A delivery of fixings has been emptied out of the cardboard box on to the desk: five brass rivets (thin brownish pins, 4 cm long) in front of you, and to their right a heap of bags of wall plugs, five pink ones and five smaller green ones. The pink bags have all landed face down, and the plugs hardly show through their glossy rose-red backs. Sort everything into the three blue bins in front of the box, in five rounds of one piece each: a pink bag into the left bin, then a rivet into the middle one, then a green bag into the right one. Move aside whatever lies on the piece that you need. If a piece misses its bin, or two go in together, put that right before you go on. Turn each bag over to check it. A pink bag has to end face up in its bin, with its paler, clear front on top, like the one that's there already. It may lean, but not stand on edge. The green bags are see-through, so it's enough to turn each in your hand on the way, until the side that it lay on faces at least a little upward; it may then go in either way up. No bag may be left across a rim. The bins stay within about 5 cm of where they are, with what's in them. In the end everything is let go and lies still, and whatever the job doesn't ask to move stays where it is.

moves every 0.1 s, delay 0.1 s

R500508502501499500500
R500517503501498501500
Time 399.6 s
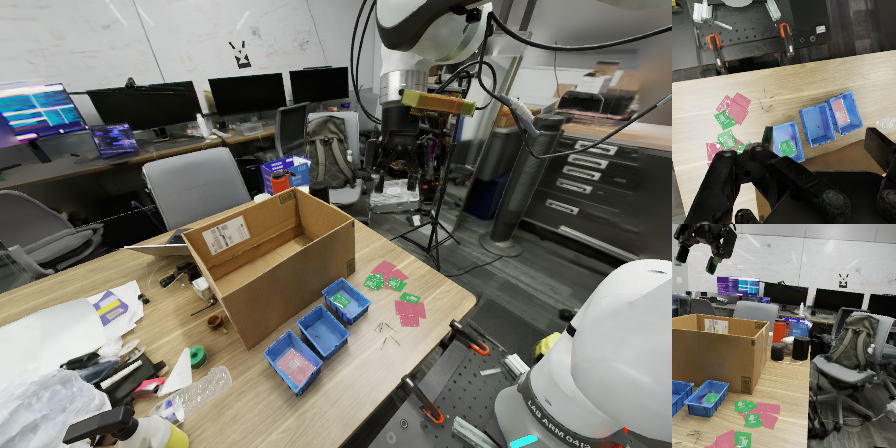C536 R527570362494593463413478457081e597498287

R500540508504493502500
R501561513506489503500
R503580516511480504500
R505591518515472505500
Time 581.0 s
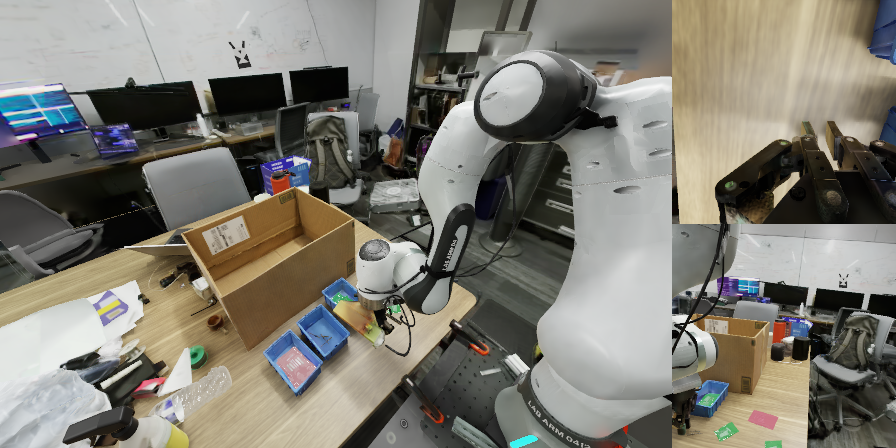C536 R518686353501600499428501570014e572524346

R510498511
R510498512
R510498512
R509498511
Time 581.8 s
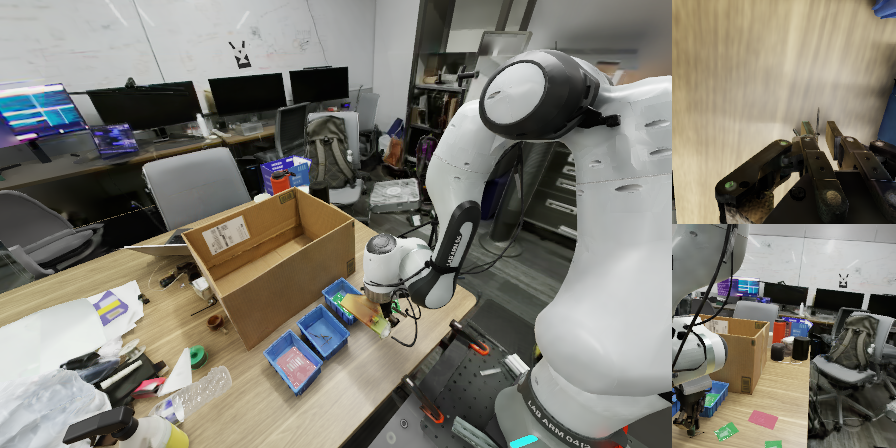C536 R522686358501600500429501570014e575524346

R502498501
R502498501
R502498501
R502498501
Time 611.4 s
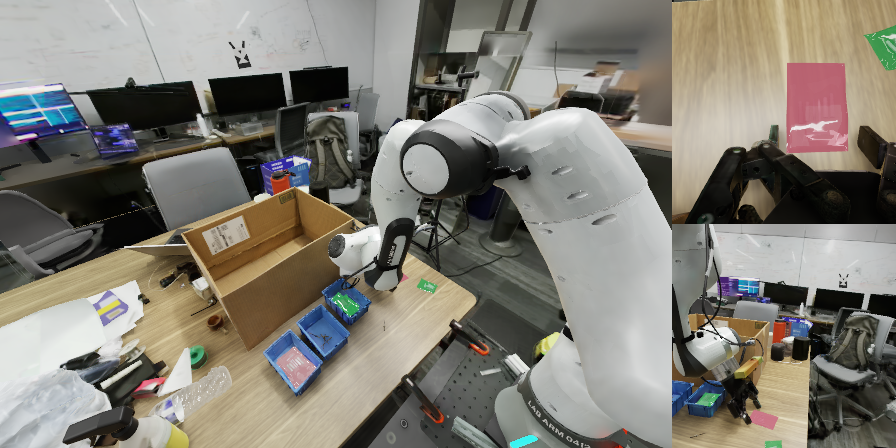C536 R538686405552579531552500414071e545534338

R500499499500500501460
R501498499500500500460
R502499498499500500460
R502492497499501500460
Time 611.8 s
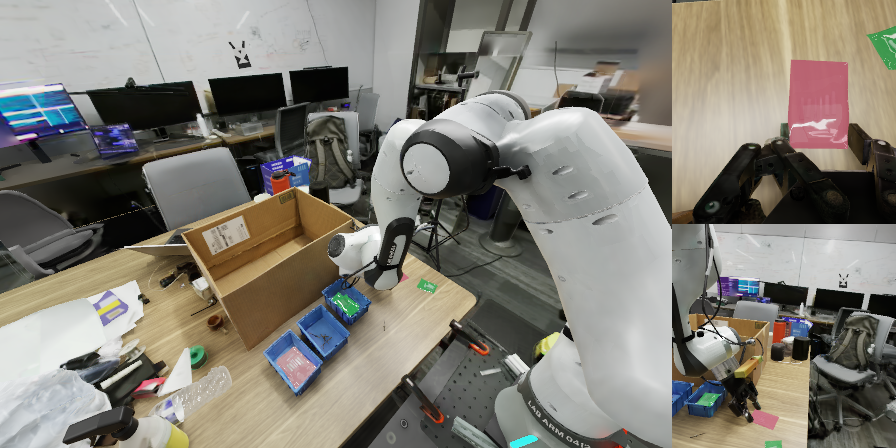C536 R538686405552579532552500415054e546533338

R502484496499501500460
R500460495500502504460
R499437494501503508490
R497417491503506515490
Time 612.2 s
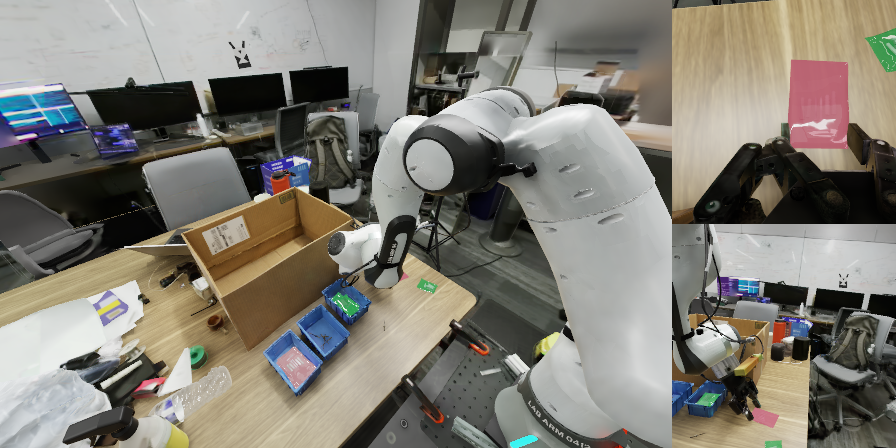C536 R536678406549581533551505414053e551526334

R496405486503507521490
R489416473503509525490
R482430461503510528490
R469454446503513533490
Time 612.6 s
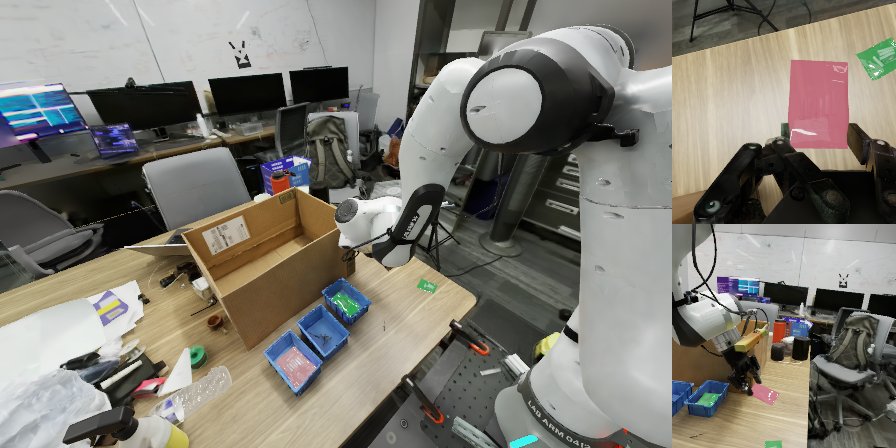C536 R531655403530588536541522411053e563512324

R459472436503515538490
R461484440502515536490
R466489448502514533490
R474490461502512527490
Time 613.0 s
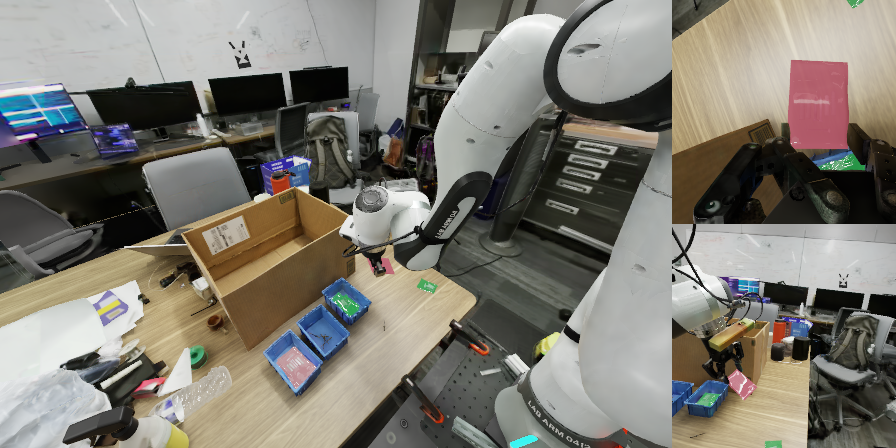C536 R519650388503593537520535409053e571506316

R478491471502511524490
R482491480502510519490
R483491485502509517490
R482491490502508515490
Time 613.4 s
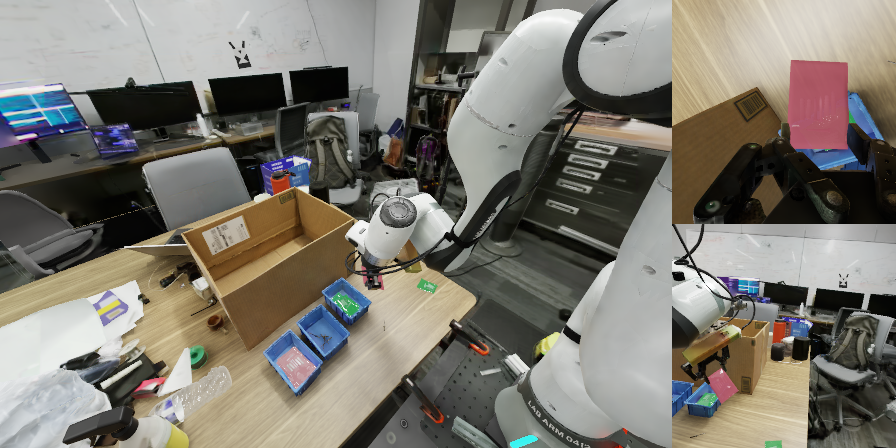C536 R514650378487592538503538408053e573504315

R481490495502507515490
R479490497503507515490
R476491496503507515490
R473491494503507517490
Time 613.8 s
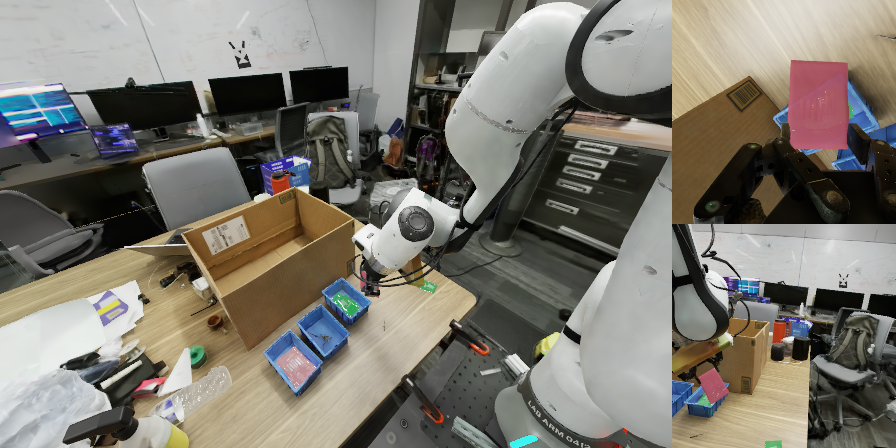C536 R511649373477589539492539408053e573504314

R472491494504508518490
R469489493505510522490
R466488489505511525490
R460485480506512531490
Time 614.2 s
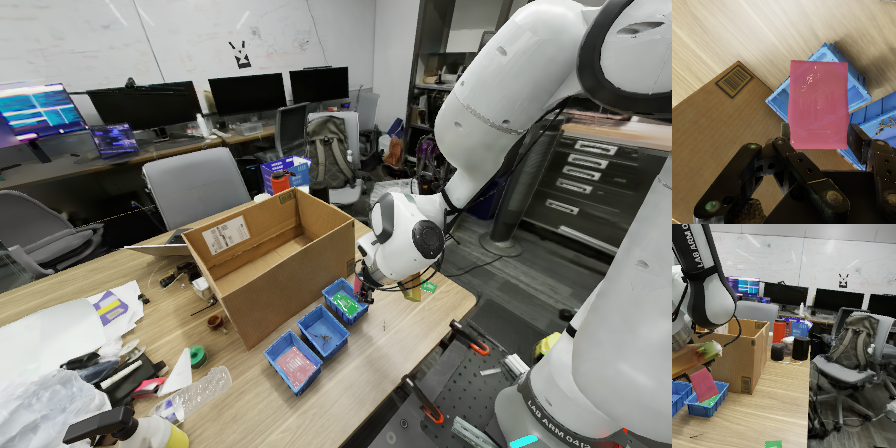C536 R503649368463582544475536410053e571504312

R456483471506514536490
R449480458507515541490
R445477449507515545490
R441476441507513544490
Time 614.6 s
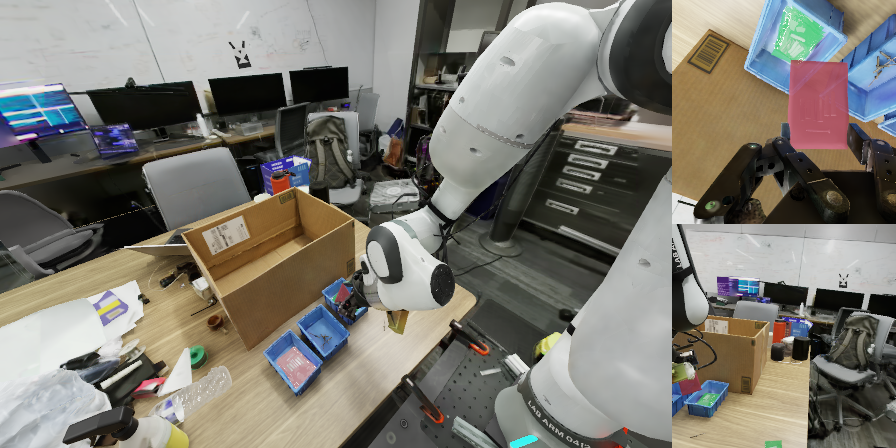C536 R488646355441560554449525418053e568504308

R439476437506513542490
R439482439504511535490
R440488441503509529490
R450506456502507521490
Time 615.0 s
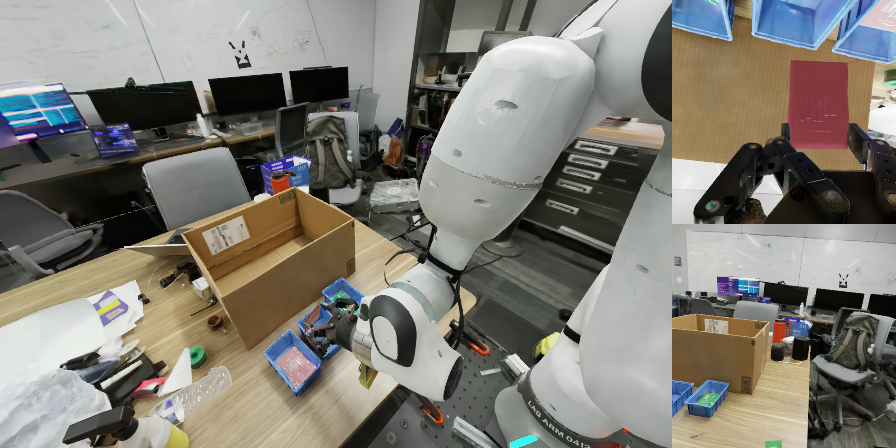C536 R472640337429535561438509422053e559507306

R458522470501507516490
R471535488501507510490
R481541499501507507490e448557548
R489532505501506504490e464545540
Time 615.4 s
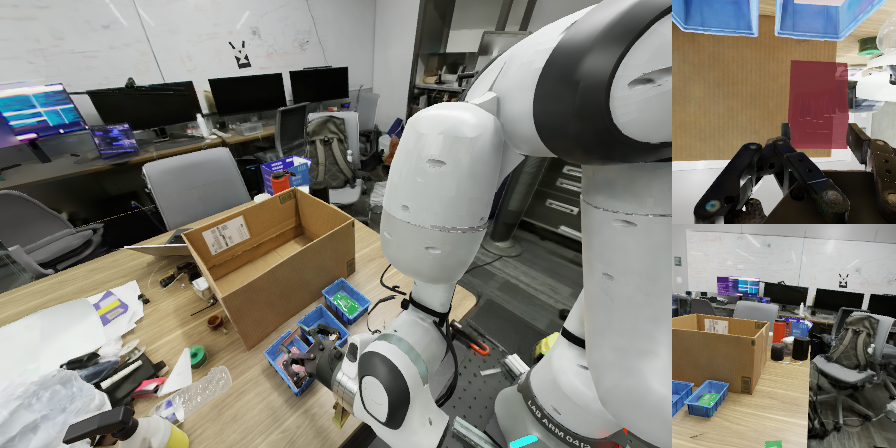C536 R463647328426525563435500424053e545518313

R492520506501505502490
R492508507501504501490
R492498505502502501490
R492494504503501501490
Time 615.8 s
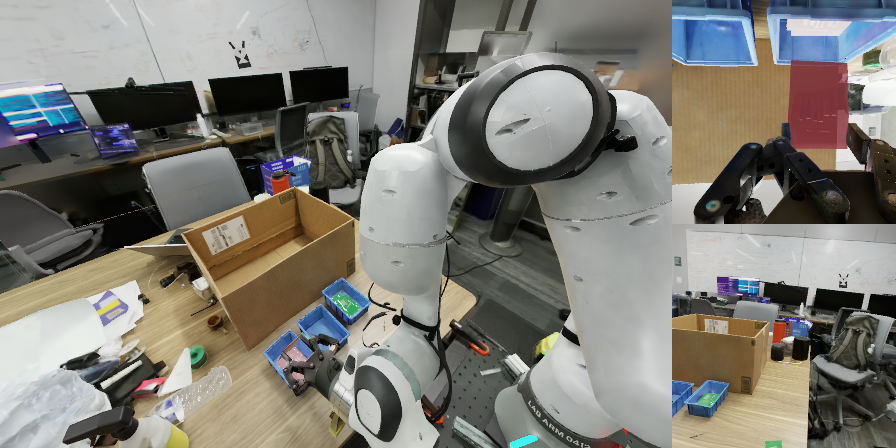C536 R462652329428525564433498426053e540524319

R494494503504501501490
R495496503503501500490
R497499502
R499501502
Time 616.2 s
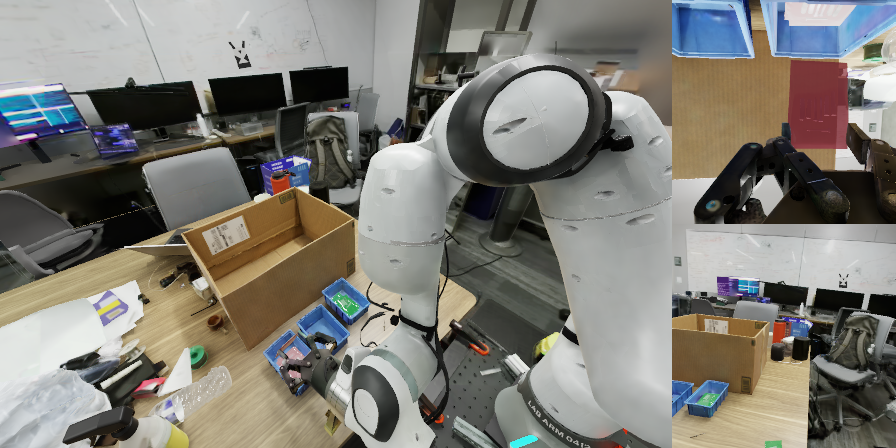C536 R461651329428523565433499426052e539525320

hold
hold
hold
hold
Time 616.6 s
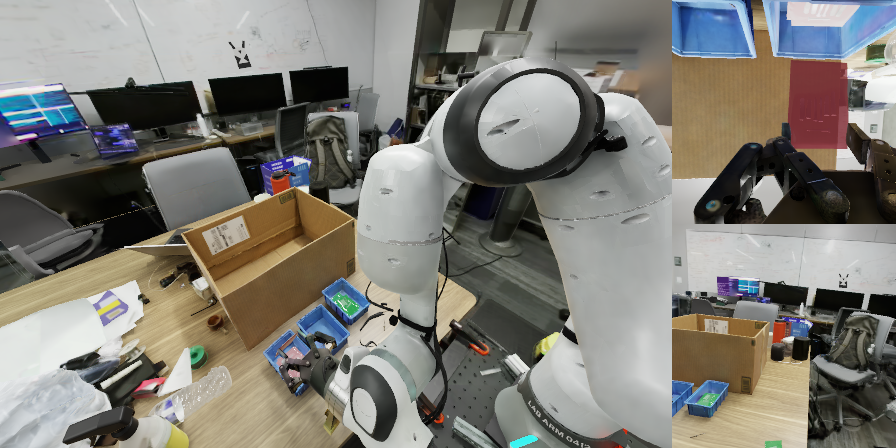C536 R461651330428523566432500426052e539525320

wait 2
R500503500
R499507501
R498515502e492521520
R496523503e489530526
R496527504
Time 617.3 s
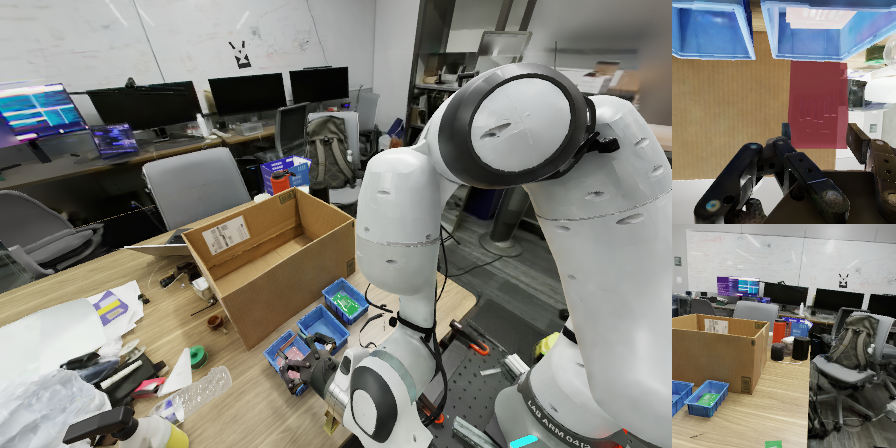C536 R460654330428523565433500426052e538529323

R497528505
R496523503
R496518502e494524519
R497511502e497517515
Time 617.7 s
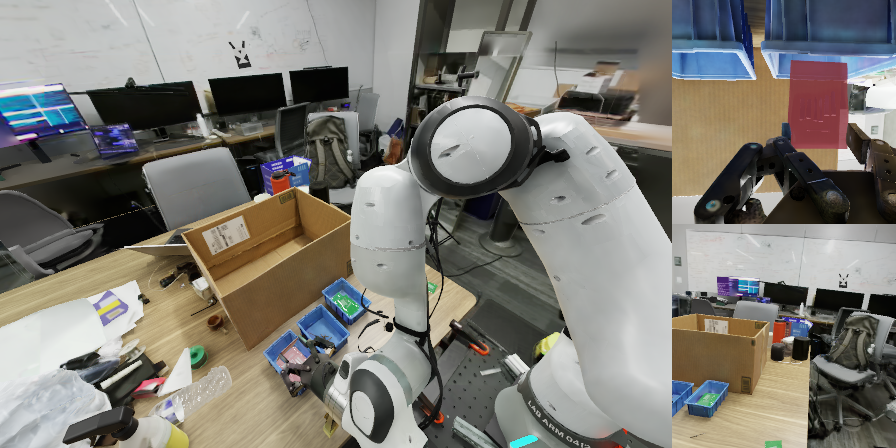C536 R459660330428523566432500426052e536535329

R499507502
R500504501
R500502500
R500502499
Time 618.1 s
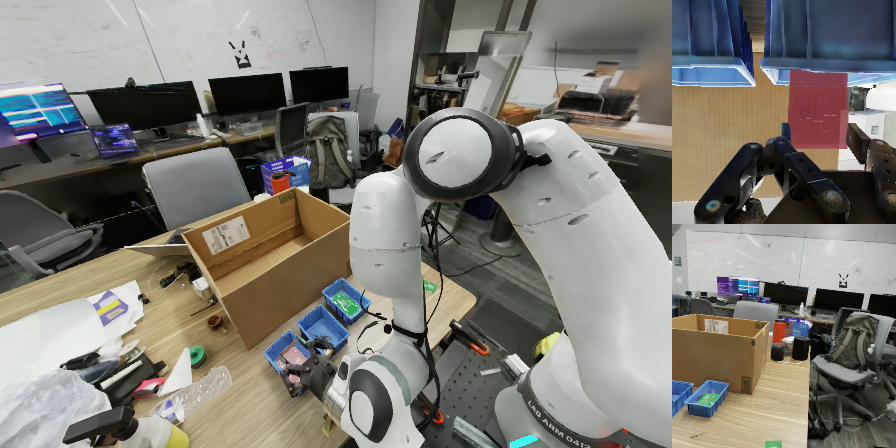C536 R459661331429523566432500427052e535538331

R500502499
R500502500
hold
hold
hold
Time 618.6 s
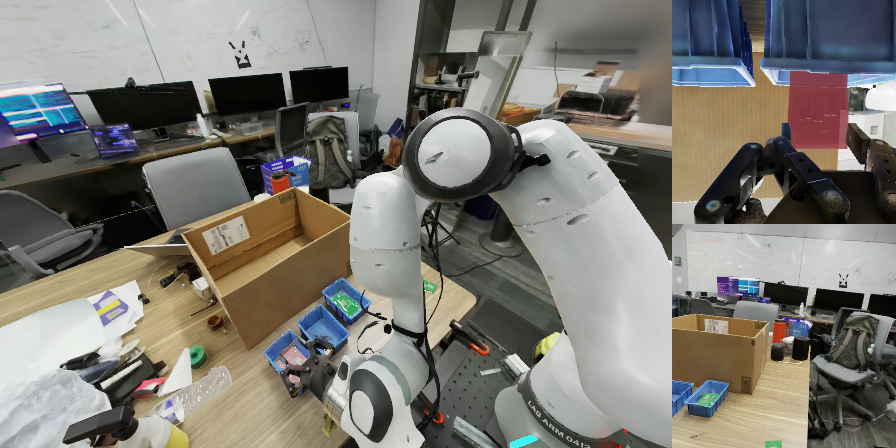C536 R459661331428523566432500426052e536538331

hold
hold
R500501500500500500514
R500501500500500500513
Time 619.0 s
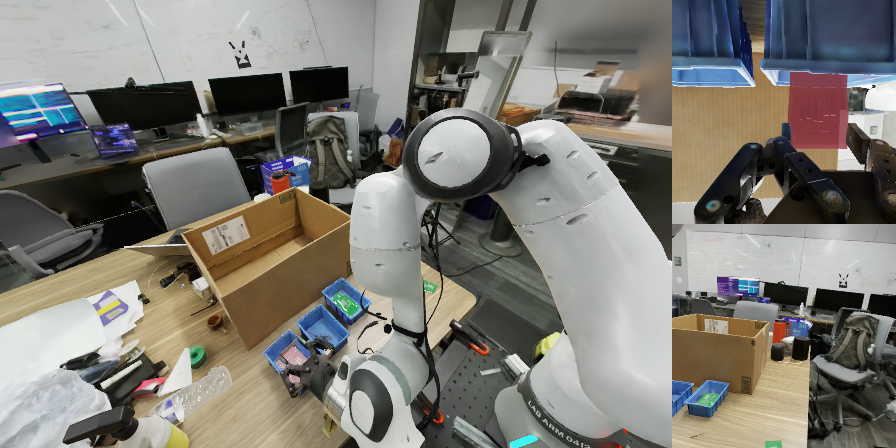C536 R459661331428523566432500426055e535538331

R500501500500500500513
R500501500500500500509
hold
R500498501
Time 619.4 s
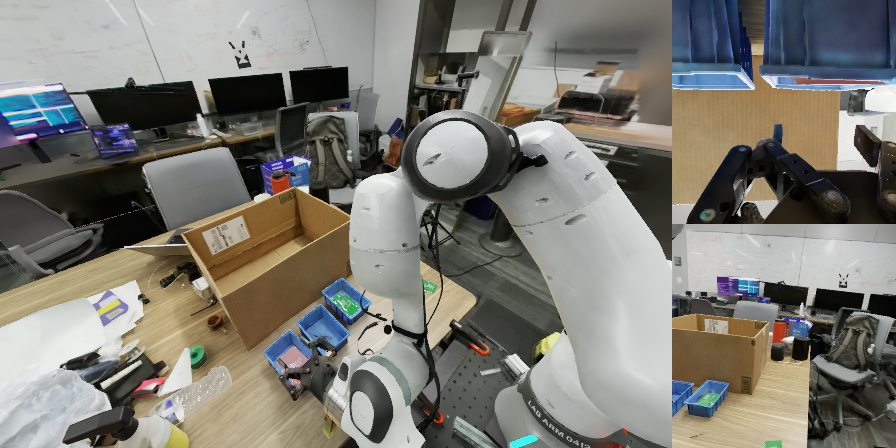C536 R459662331428524566432500426066e535538332

R500498501
R500498501
R500498501
R500498501
R500498501
R504493498
R508488495
R519483494495501496500
R530477493489502492500e543456504
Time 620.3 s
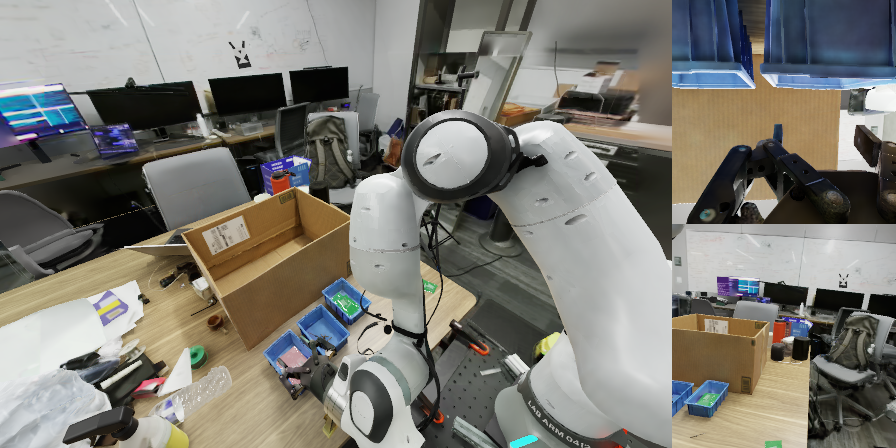C536 R460661330428524565433500426066e538536333

R540482501481504485500e563444507
R547488511477505481500
R550495519472507476500
R550499520470509474500
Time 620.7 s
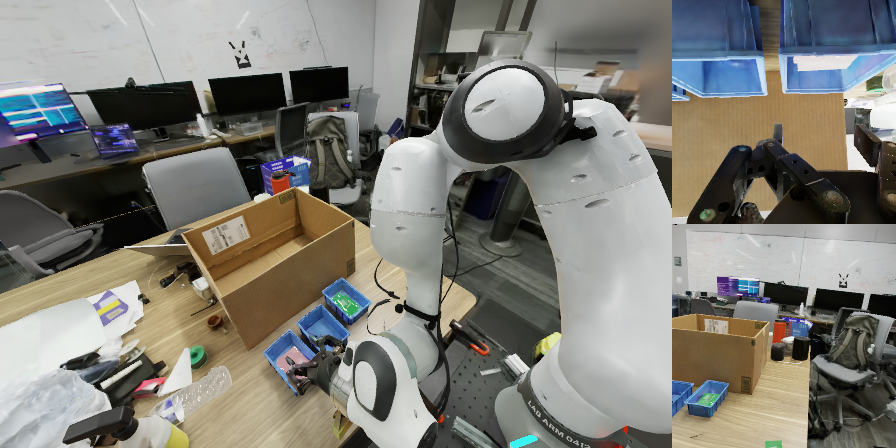C536 R471660333440554559428494431066e555524335

R545499515468511472500e561458486
R539498511467512472500e547470487
R529498506468513474500
R521499504469513477500
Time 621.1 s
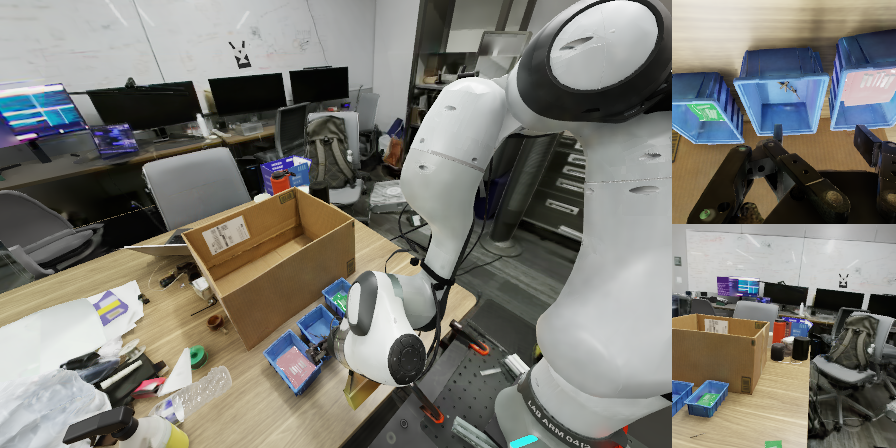C536 R485662338468585543418498443066e569516334

R516499501472513479500
R514500501473514480500
R516501503474516479500
R518502504473518478500
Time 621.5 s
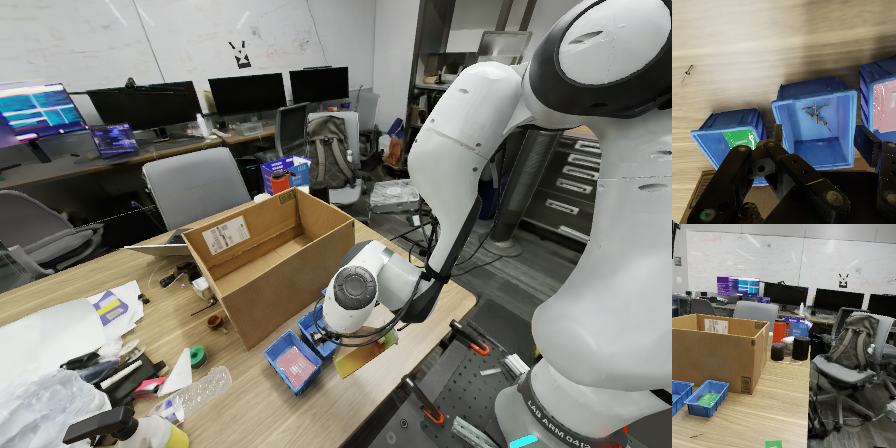C536 R492663341497597522410507457066e573516336

R526505509473525477500
R532509510473531475500e506527535
R543514516480538488500e517515524
R551518523489543499500
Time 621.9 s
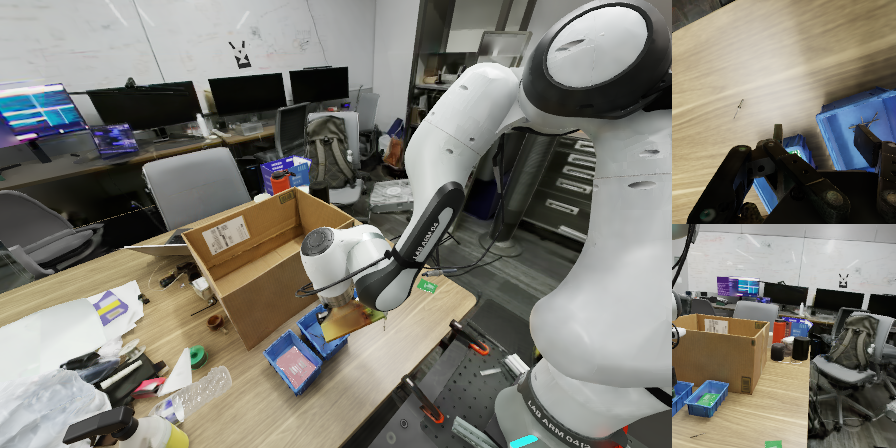C536 R502665347520598501404520479066e577518340

R561522529498539510500
R565522530504536517500
R554521523507527517500
R541519514507519513500e509492492
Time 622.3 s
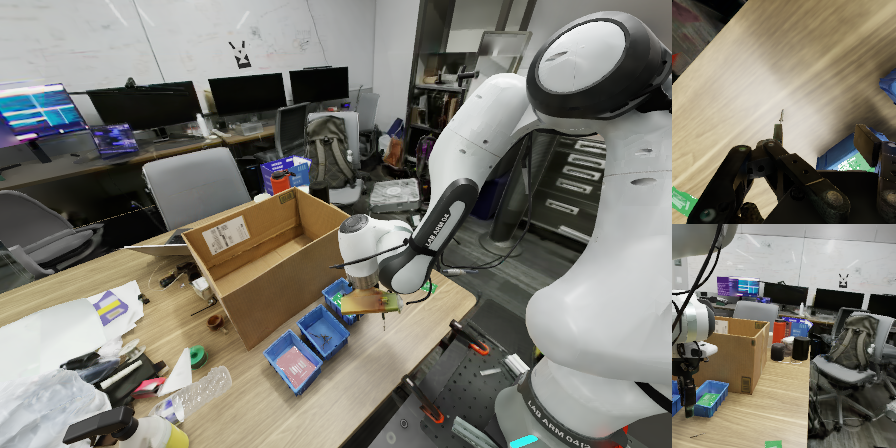C536 R522674358508600495401509512066e585519343

R521514505505512509500e497498497
R505511502504508505500
R495504500503506503500
R491499499502505503500
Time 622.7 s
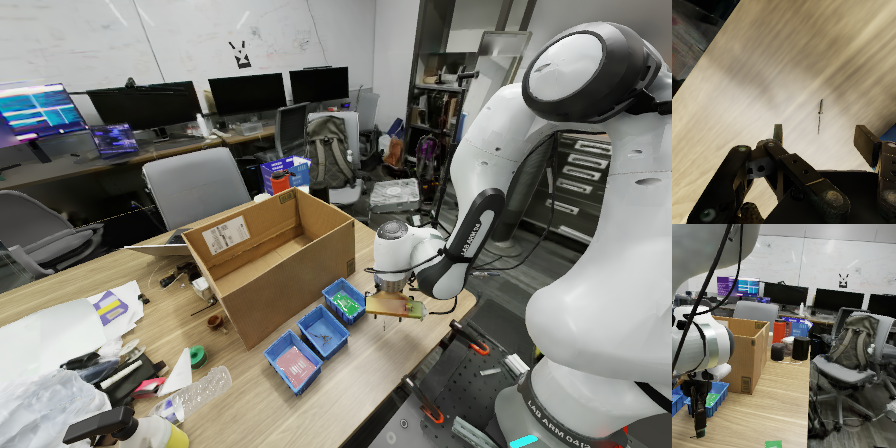C536 R530680359503600498402503520066e587519344

R489497500502504503500
R490497501502504503500
R492497502501504503500
R492496502501503503500
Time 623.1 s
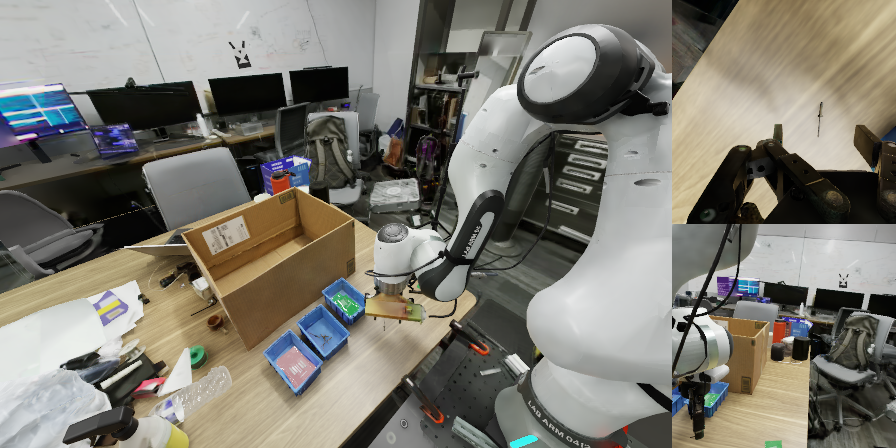C536 R529680359502600499402502521066e586519344

R493496502501503502500
R496497501
R498498500
hold
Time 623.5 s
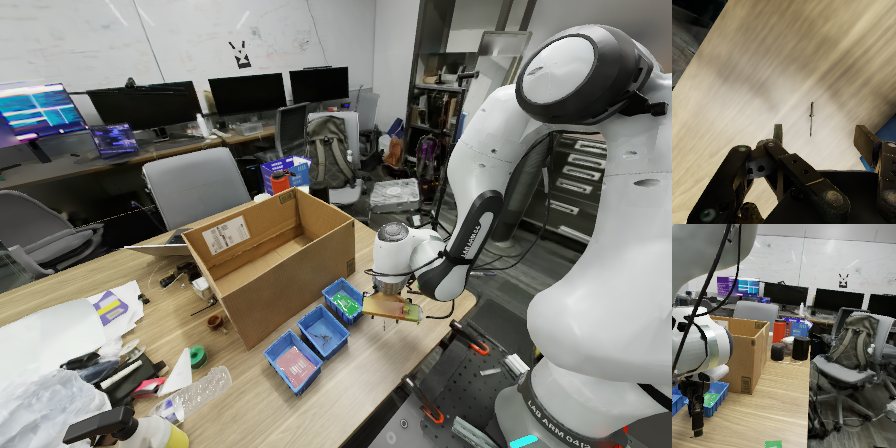C536 R527679359500600499403500524066e586519344

hold
hold
hold
hold
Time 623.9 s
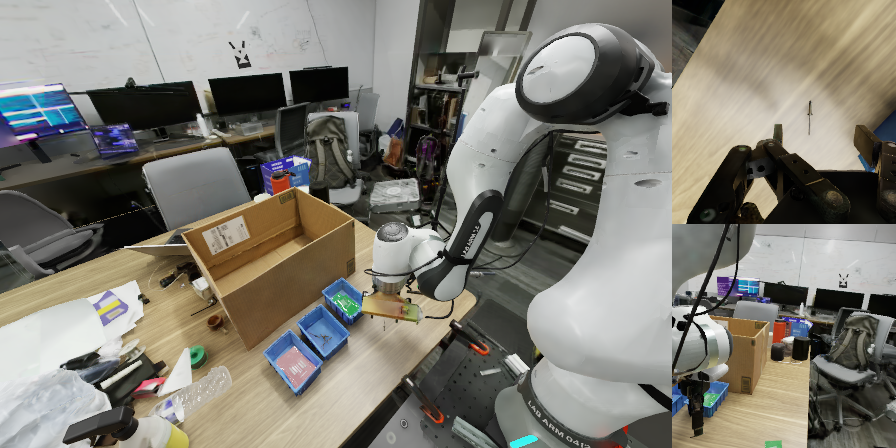C536 R527679360500600500403500524066e585519343

hold
hold
hold
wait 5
R500501500500499500460
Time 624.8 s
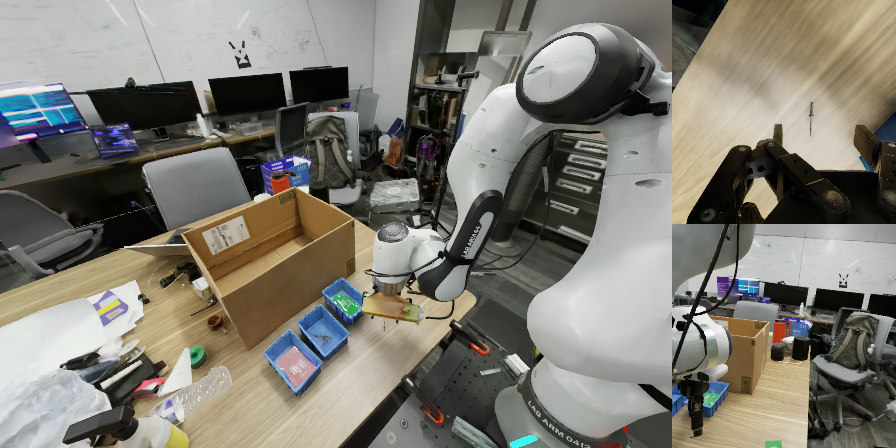C536 R527679359500600500403500524065e585519343

R500502499500499500460
R500505498500498500460
R500508496500498500466
R499509495499499500476
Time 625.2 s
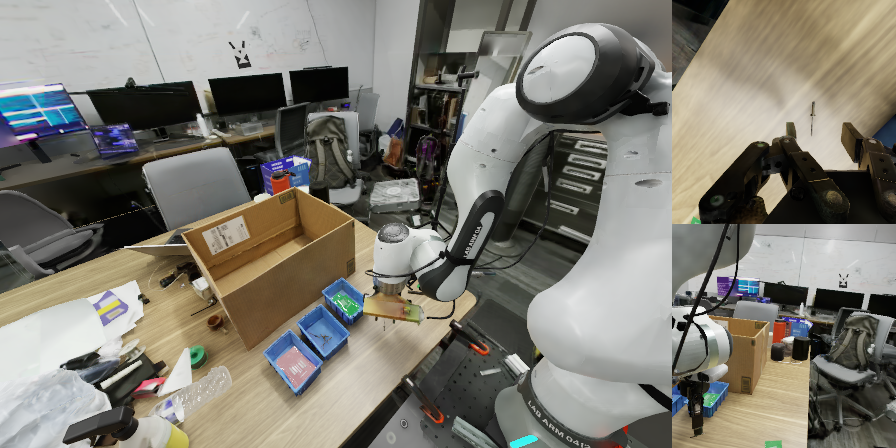C536 R528679359500600500402500522034e585519343

R498511495499499500486
R497513495499499501495
R496514495
R495515496
